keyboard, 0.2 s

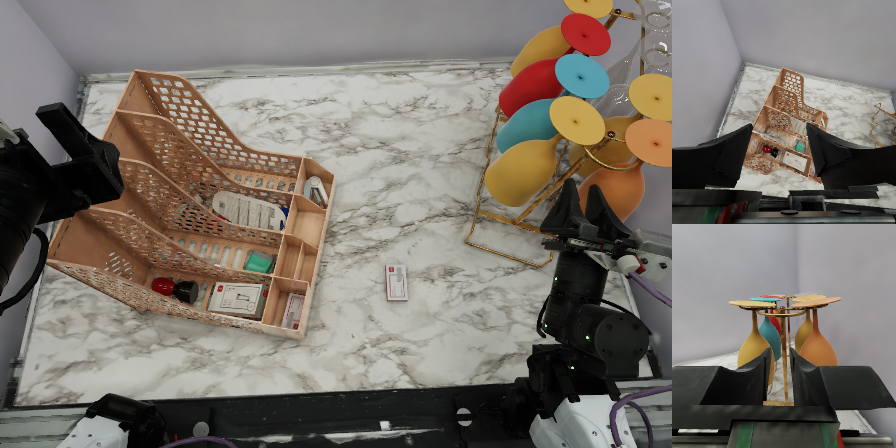R 332 516 273, 23 -38 89, 97 8 -22, 27. L -294 397 253, -13 34 93, 98 -12 18, 87. Camera 797, -1 92 40, 100 1 0

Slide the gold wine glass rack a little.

R> d2 r1 w6 k1 x1
